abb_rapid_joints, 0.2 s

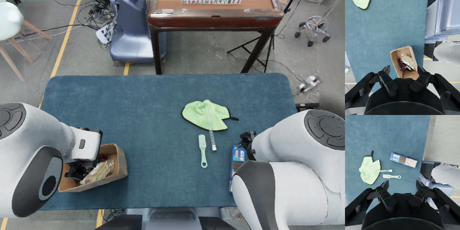R joints 2 -39 -1 -154 -1 115 39, 336 -243 297, 0 -1 -100, -99 -14 0, 83. L joints 1 -40 0 -154 1 114 46, 332 259 300, -1 3 -100, -100 1 1, 83. Camera 251 -8 869, 38 1 -92, 3 -100 0
T_ROB_R: MoveAbsJ [2.3,-38.8,-0.6,-153.8,-0.9,114.8,39.3], vmax, fine, tool0;
T_ROB_R: g_MoveTo 82.5;
T_ROB_L: MoveAbsJ [0.9,-39.6,-0.4,-153.9,1.3,113.8,45.6], vmax, fine, tool0;
T_ROB_L: g_MoveTo 83.0;

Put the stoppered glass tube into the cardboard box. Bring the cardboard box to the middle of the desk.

T_ROB_R: MoveAbsJ [4.3,-34.6,-2.1,-154.9,-2.4,120.7,32.0], vmax, fine, tool0;
T_ROB_R: g_MoveTo 73.8;
T_ROB_L: MoveAbsJ [1.9,-37.6,0.4,-154.2,1.9,116.2,45.4], vmax, fine, tool0;
T_ROB_L: g_MoveTo 77.1;
